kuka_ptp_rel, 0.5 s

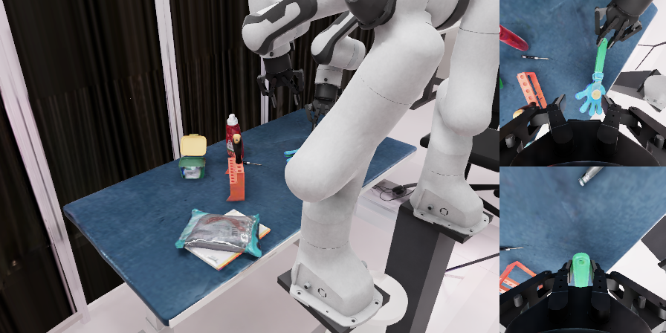R joints 38 -1 -34 -143 27 127 0, 401 -145 152, -23 36 -90, -86 -51 1, 28. L joints 14 -25 -33 -139 -31 115 2, 384 41 307, -6 -24 -97, -75 -63 20, 58. Camera -463 809 735, 69 -52 -50, -60 -80 0

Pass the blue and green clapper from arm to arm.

R: PTP_REL {A1 -3.42, A2 -2.53, A3 -2.37, A4 -4.75, A5 -4.69, A6 0.47, A7 -6.01}
R: GRIP(0.4)
L: PTP_REL {A1 -4.93, A2 -5.02, A3 -5.58, A4 -5.20, A5 -3.44, A6 5.57, A7 -4.49}
L: GRIP(57.7)
